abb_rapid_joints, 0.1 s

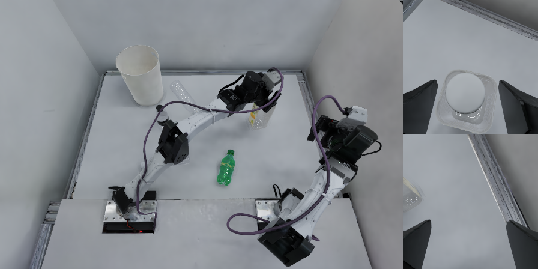R joints -43 40 44 -29 -24 -7, 232 -429 263, 88 -26 -39, -30 -95 -5, 88. L joints -51 149 147 -18 8 4, 426 -265 216, 46 -82 -34, -87 -49 0, 74. Camera -160 18 956, 48 0 -88, 0 -100 0
T_ROB_R: MoveAbsJ [-43.1,40.3,43.7,-28.7,-24.4,-7.1], vmax, fine, tool0;
T_ROB_R: g_MoveTo 87.6;
T_ROB_L: MoveAbsJ [-51.4,148.8,147.1,-18.1,8.1,3.8], vmax, fine, tool0;
T_ROB_L: g_MoveTo 74.4;

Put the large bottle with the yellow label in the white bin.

T_ROB_L: MoveAbsJ [-51.4,148.5,146.8,-18.2,7.6,3.2], vmax, fine, tool0;
T_ROB_L: g_MoveTo 33.7;
